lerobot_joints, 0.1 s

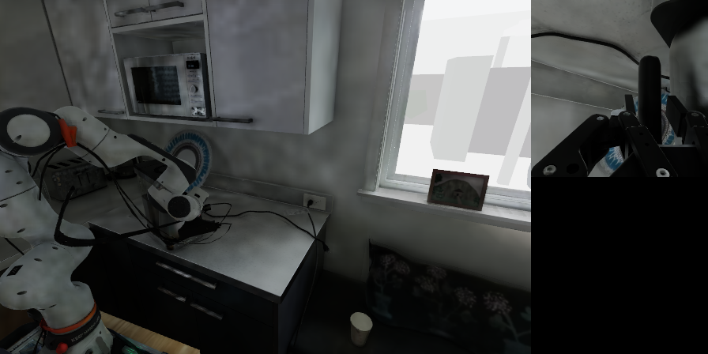R joints -66 -13 49 -150 108 133 -143, 532 -53 326, 75 40 -52, -54 83 -13, 35. Camera -299 -721 885, 86 35 -37, 37 -93 -2
{"j1.pos": -65.7, "j2.pos": -12.6, "j3.pos": 48.7, "j4.pos": -150.3, "j5.pos": 108.3, "j6.pos": 133.2, "j7.pos": -142.7, "grip.pos": 40}

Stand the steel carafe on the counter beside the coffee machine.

{"j1.pos": -63.5, "j2.pos": -14.7, "j3.pos": 51.1, "j4.pos": -151.6, "j5.pos": 120.1, "j6.pos": 138.1, "j7.pos": -144.8, "grip.pos": 27}
